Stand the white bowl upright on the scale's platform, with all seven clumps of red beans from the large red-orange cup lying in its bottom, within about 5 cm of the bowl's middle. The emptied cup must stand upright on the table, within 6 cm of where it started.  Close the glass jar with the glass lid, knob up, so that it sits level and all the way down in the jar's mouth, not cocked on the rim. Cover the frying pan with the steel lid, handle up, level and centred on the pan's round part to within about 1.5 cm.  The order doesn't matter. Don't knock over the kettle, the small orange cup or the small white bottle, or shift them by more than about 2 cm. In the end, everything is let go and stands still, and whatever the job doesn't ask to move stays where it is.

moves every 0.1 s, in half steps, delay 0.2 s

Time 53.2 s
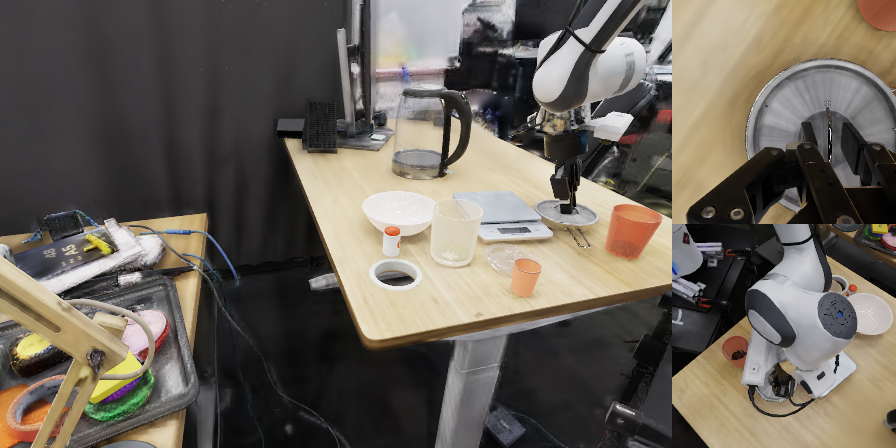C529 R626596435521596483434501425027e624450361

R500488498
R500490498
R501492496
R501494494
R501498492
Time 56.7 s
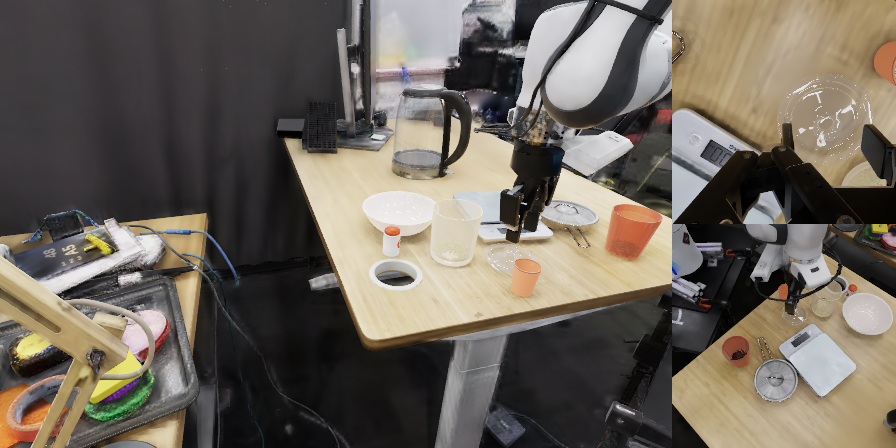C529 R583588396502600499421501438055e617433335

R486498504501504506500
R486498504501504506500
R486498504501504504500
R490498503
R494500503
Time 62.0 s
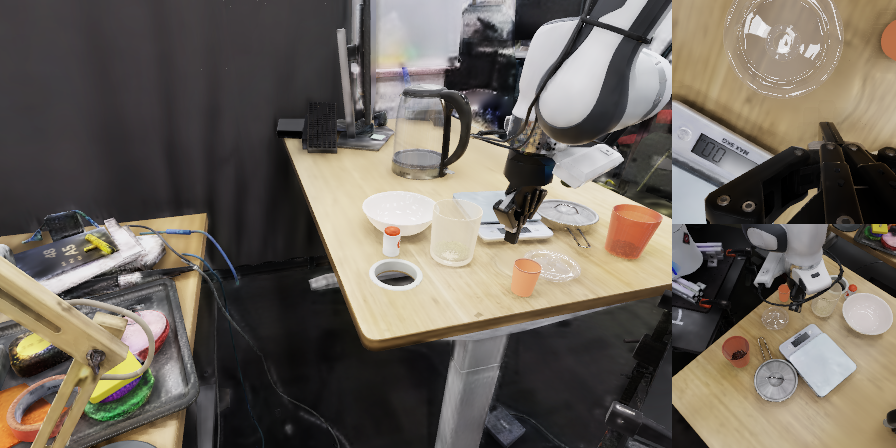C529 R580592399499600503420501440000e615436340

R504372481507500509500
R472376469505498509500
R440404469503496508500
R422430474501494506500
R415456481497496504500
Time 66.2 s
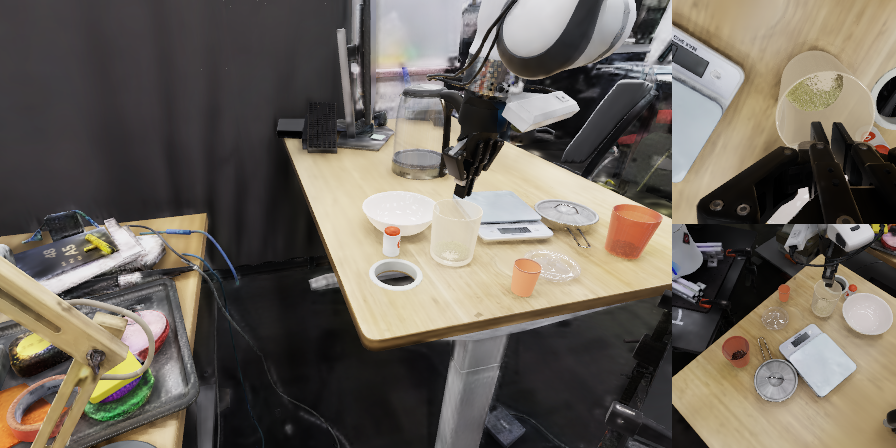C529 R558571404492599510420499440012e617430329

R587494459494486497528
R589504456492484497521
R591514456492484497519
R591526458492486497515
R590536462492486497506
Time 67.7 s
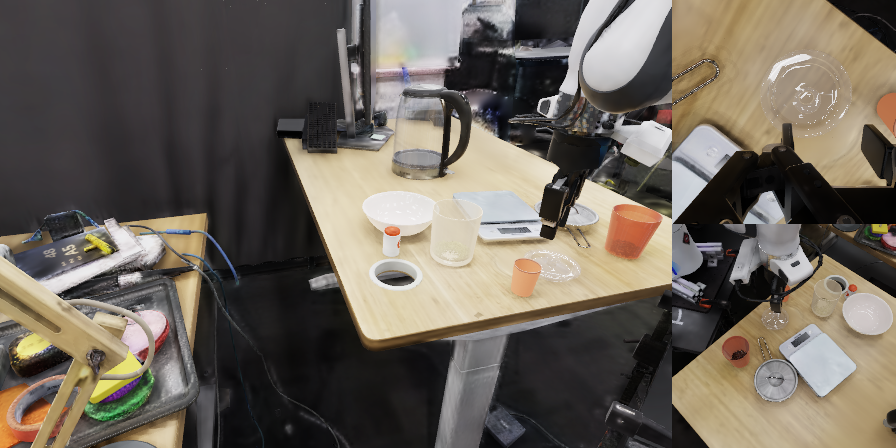C529 R593584391499600500431499427055e624428327

R518524498500494500500
R518524498500494498500
R516518500
R512512502
R508508503
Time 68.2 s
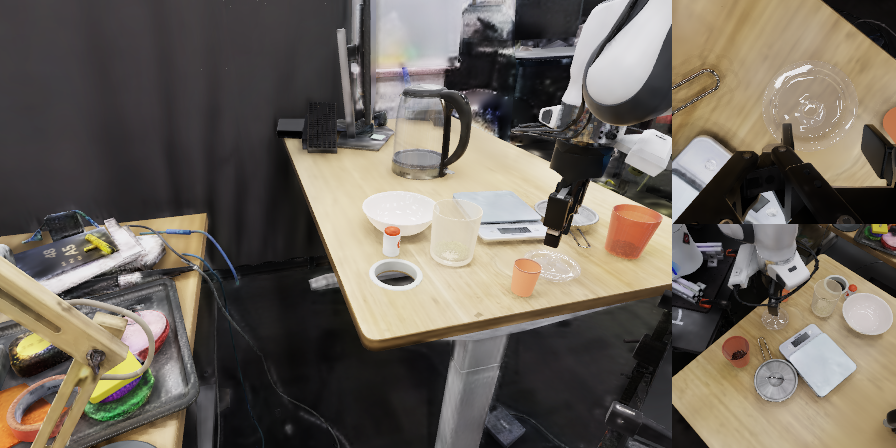C529 R595587390500600499433499426055e623429330

R506506503
R506504503
R506504503
R506504501
R504504499
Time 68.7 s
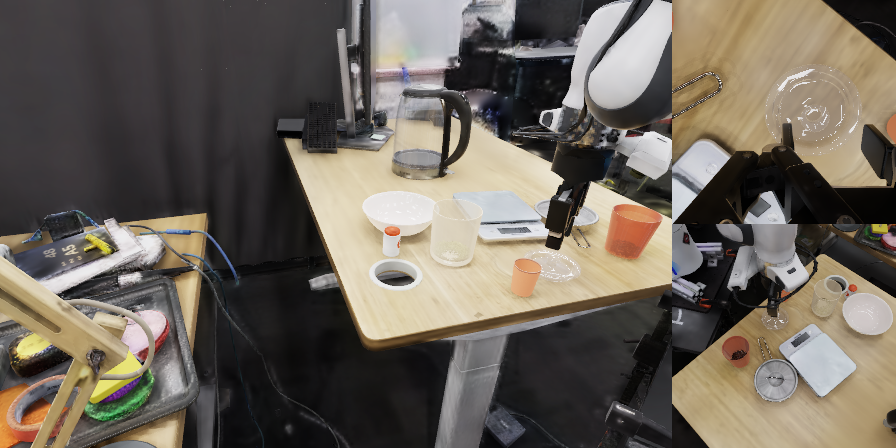C529 R596588390500600499433499426055e623430331

hold
hold
hold
hold
hold
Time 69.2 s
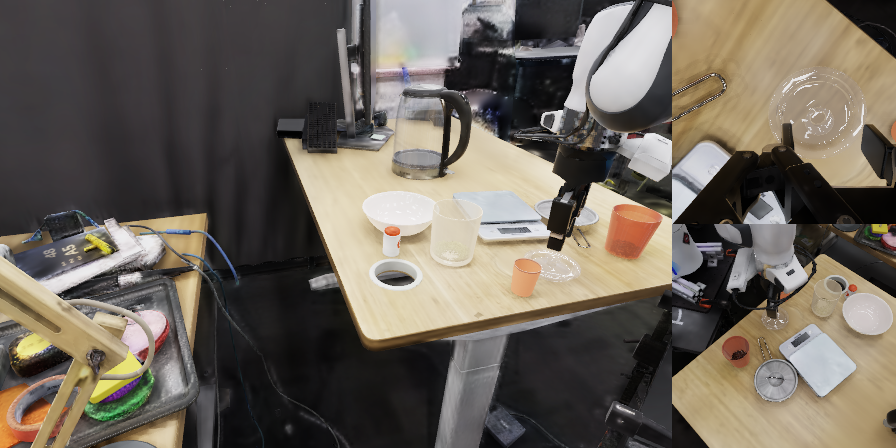C529 R596588391500600500434500425055e623430331

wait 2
R500514502
R502526502
R502536502
R502532502
R500532502
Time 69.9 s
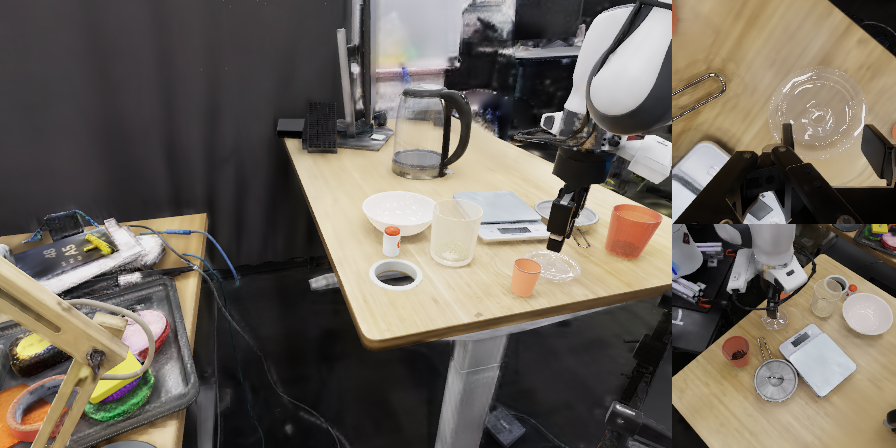C529 R597590391500600500434500425055e623430332

R497528504
R495526507
R495522507
R493520509
R493522509
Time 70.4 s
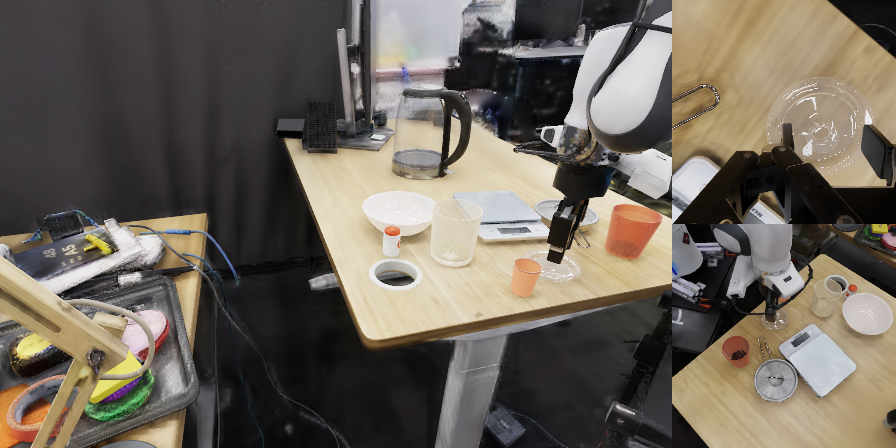C529 R597594390500600500435500424055e621433337

R493522511
R493518511
R493514511
R493508511
R493506511
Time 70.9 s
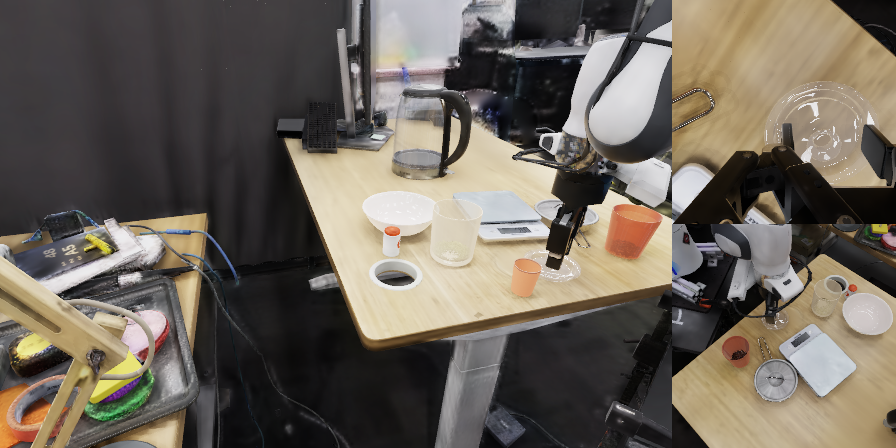C529 R598597390500600500435500424055e620434340

R493504509500502500460
R495504509500502500460
R495504507500502500460
R497504504500502500460
R498502502500502500468
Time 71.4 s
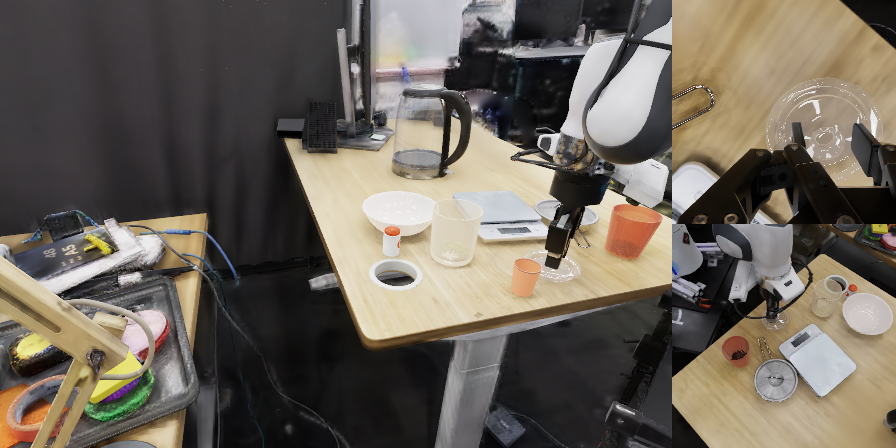C529 R597598390500600500435500424037e620435340

R500502500500502500473
R500502498498502500473
R500502498498500500474
hold
hold
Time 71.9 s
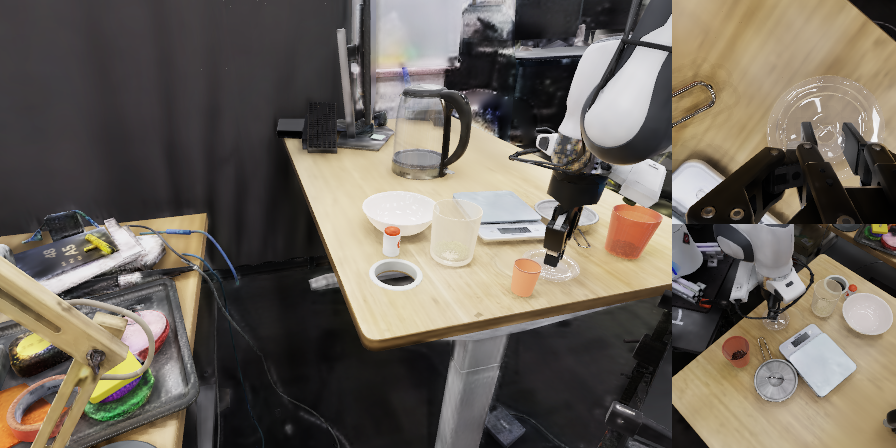C529 R597598391500600500434500425027e620435341

hold
hold
hold
hold
hold
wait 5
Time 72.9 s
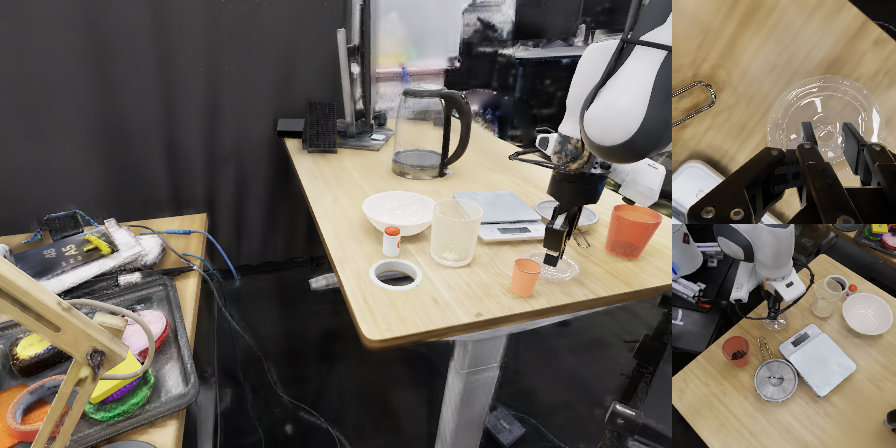C529 R597598391500600500434500425027e620435341

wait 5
R502486500
R502470502500500500490
R502446516502500502490
R504420532
R493378543505502505490
R482344547507502505490
R450330535509500507490
R456364518509500505490
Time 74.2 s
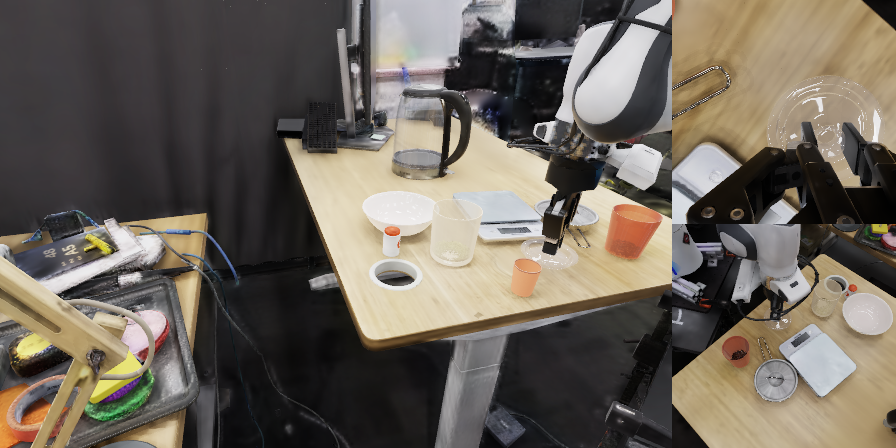C529 R596594394499600498434498424027e622433339

R438372502511500507490
R429404493509500507490
R414422493509502507490
R407434496509504507490
R425448498507504505490
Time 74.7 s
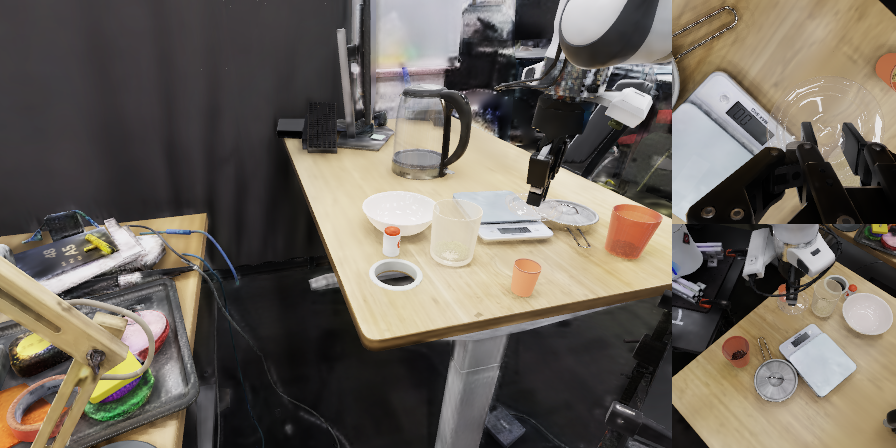C529 R586572399496600501436498423027e625427322

R426462503507506505490
R422472508507506507490
R417480513507506507490
R425486514507506505490
R432494519507506505490
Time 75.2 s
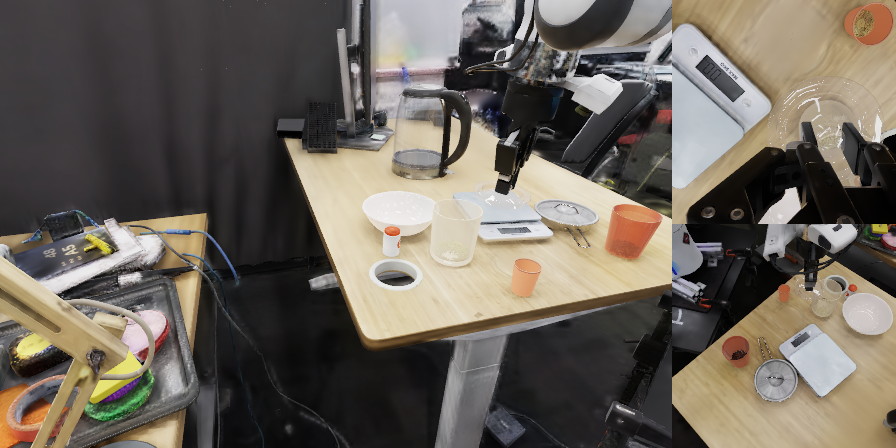C529 R571567399493600504437499423027e623427321

R445498523508506503490
R453500526508506503490
R459500523508504503490
R465498523508504503490
R472492520508504503490
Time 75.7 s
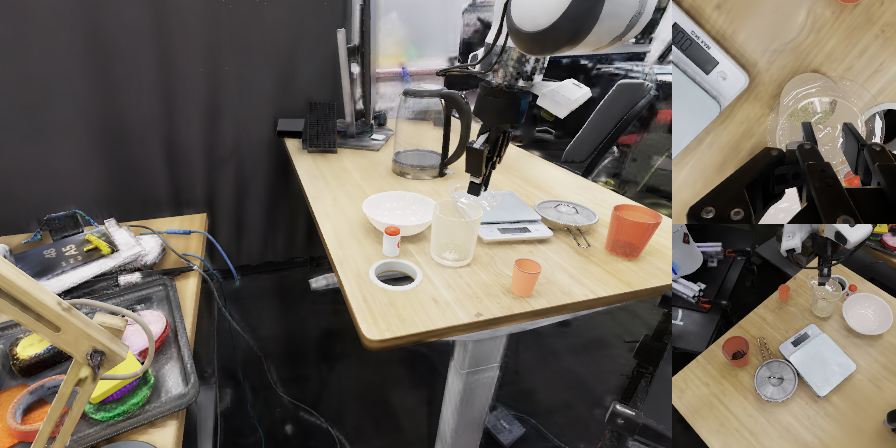C529 R561568400492600504436497424027e620428325

R480494517508504503490
R484496514508504503490
R487498512510504501490
R487500512510504501490
R489498511508502501490
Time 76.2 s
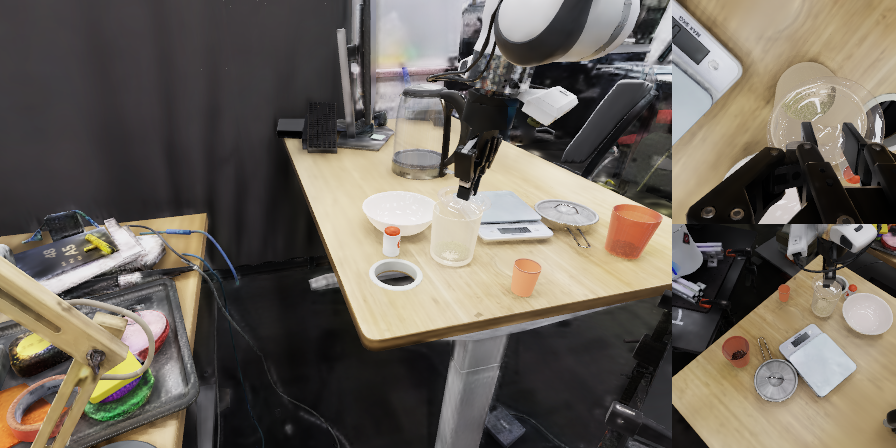C529 R558571402491599504435497424027e618430329

R489492511508502503490
R491490511508502503490
R493490511508502501490
R493490509508502501490
R493490509508502501490
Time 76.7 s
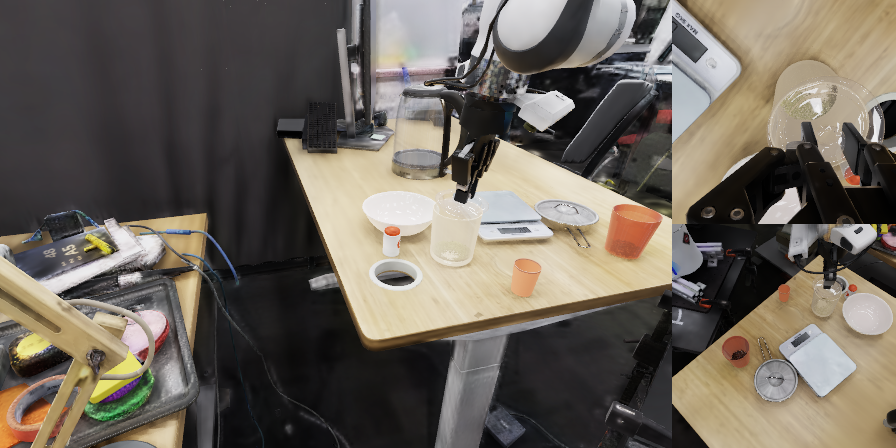C529 R557572402491599504435497424027e617431330

R497490508506504501490
R501490506
R504490503
R504492501
R504492498
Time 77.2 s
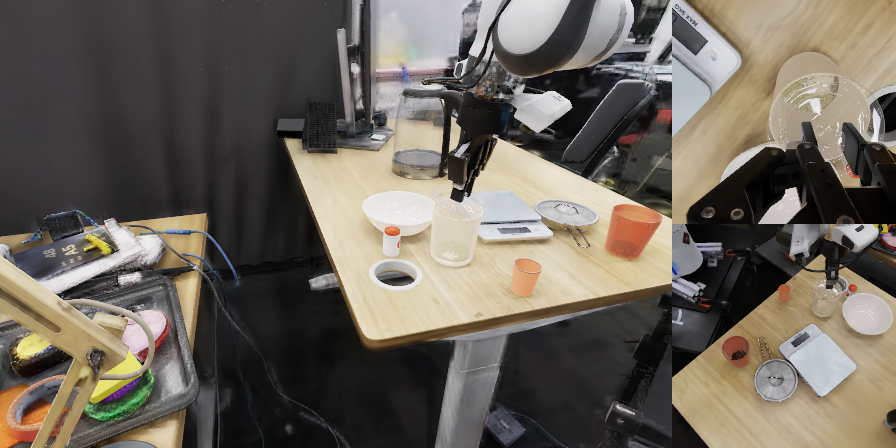C529 R556572403490599507434499425027e617431330

R504492498
R503492496
R503494496
R505496495
R505500493
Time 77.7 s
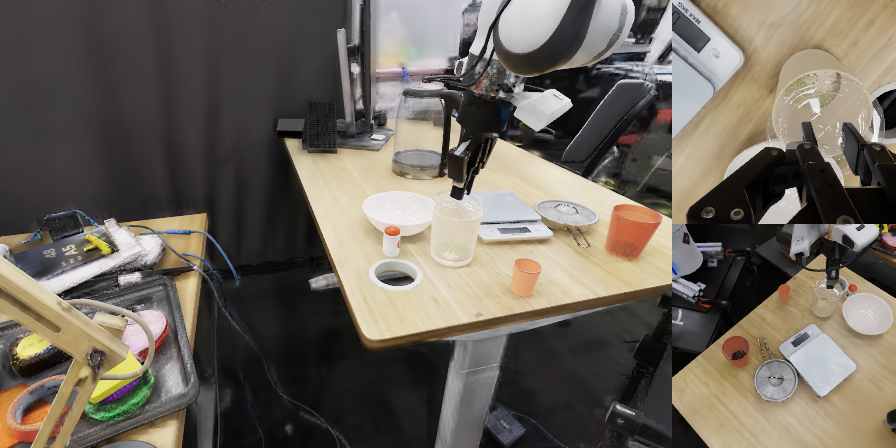C529 R556571404490599508434499425027e617431330

R505502493
R503502496
hold
hold
hold
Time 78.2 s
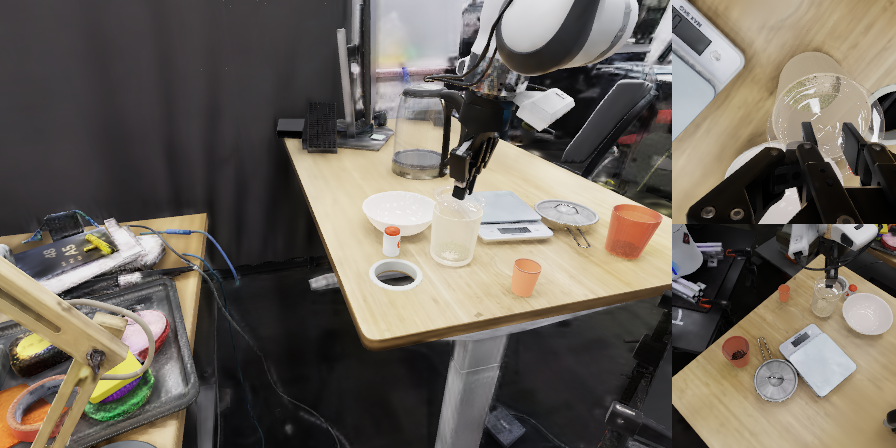C529 R556571403490599508434500425027e617430329

hold
R500502498
R502502498
R502506498
R502510498
R500514498
R498518500
R496520502496500497490
R495522505493500491490
R495526507488498485490
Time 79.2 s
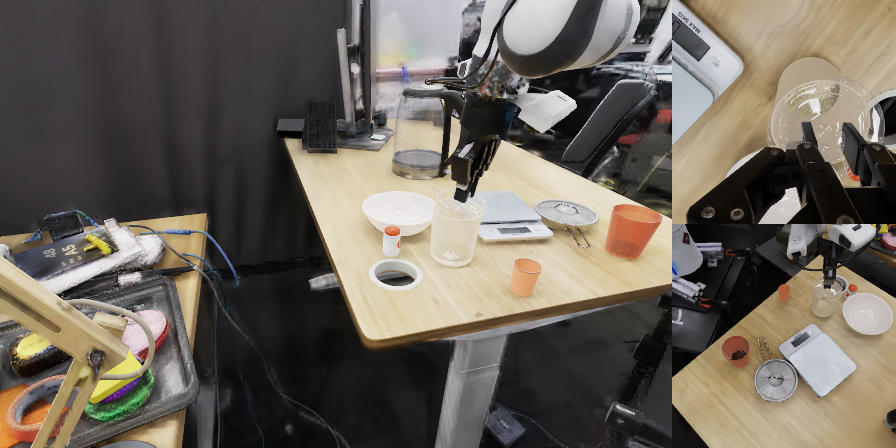C529 R557571402491599507434499425027e617430329

R489528511484498482490
R486526514486500488490
R486524516491500493490
R488524516496500497490
R491522511
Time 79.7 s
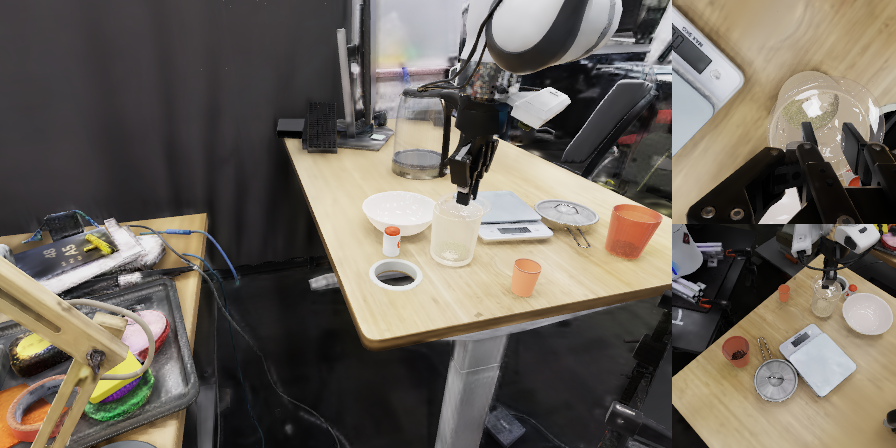C529 R558572401498600502434500425027e616431331

R491522509
R491522509
R493522509
R495522505
R498518500
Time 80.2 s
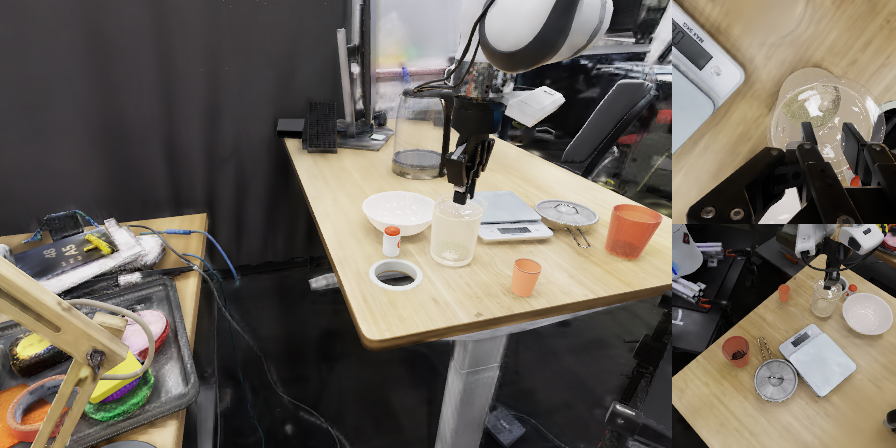C529 R557573403499600501434500425027e615432332

R498510498
hold
R501502496
R501502496
R501502496
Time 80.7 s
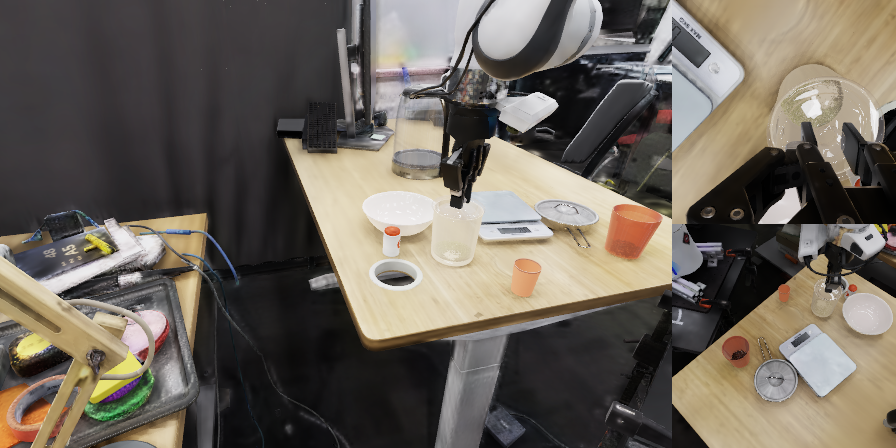C529 R556575404500600500434500425027e614434335

R501502496
R501502496
R501502496
R501502496
R501502496
R501502496
R500500498
R500498498
R500498498498500500523
R500498498500500500523
R500498498500500500523
R500494500500500500515
R498486502502500502506
R502488498
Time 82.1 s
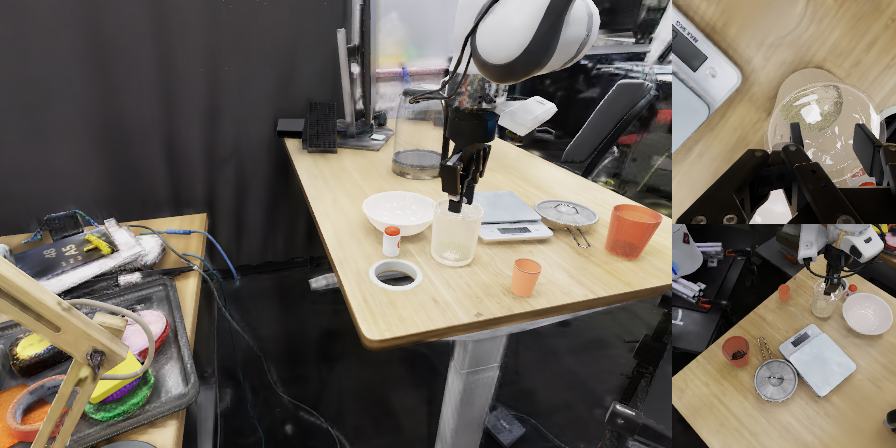C529 R556577403500600499434499425047e613434336

R502488498
R502488498
R502488498
R502488498
R502490498
R503492496
R503480494
R505466493
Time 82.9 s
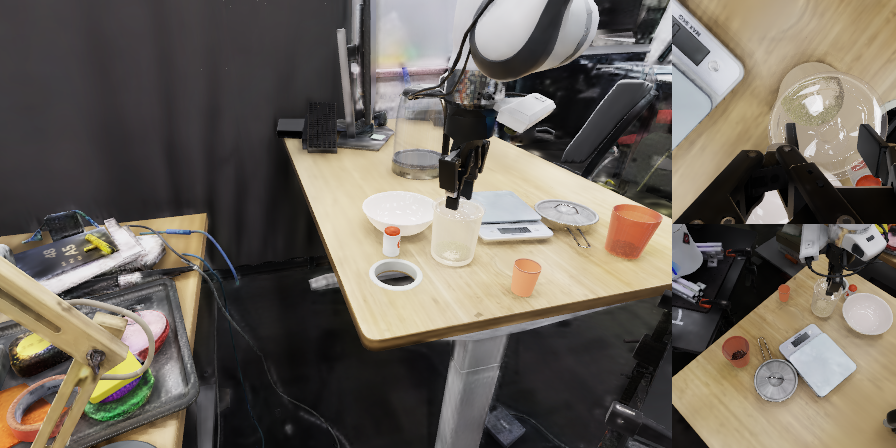C529 R556575404500600500434500425050e614434335

R492462499503502494500
R480462505507502489500
R452470516514504482495
R429480529517506478495
R426490536517506478495
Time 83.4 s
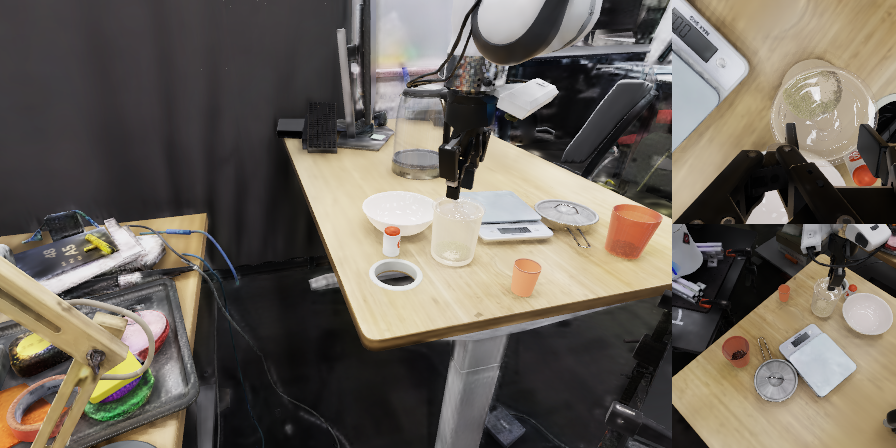C529 R555570404503600503434504425050e614432332

R415508541518506480500
R411526546518506480500
R407538548517506478500
R403552547517506478493
R401562545518506480493
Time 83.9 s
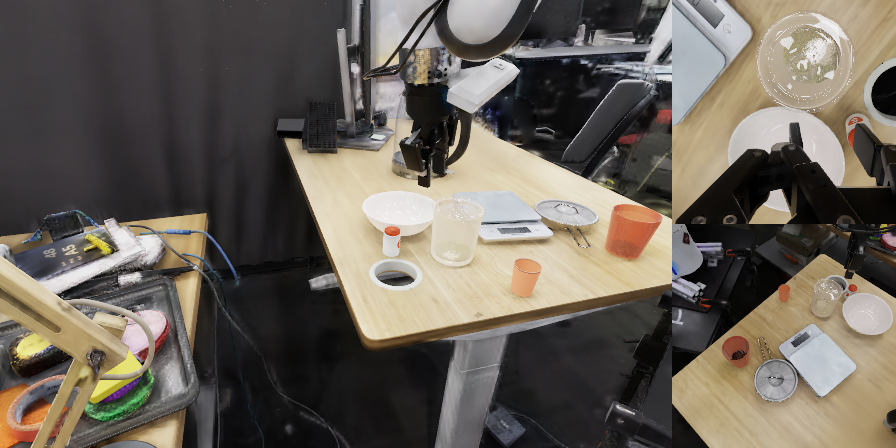C529 R543565407514598514433519428044e608434332

R405568544520506479495
R430560537514504484500
R442562536514504486500
R454560534514504486500
R460556533514504486500
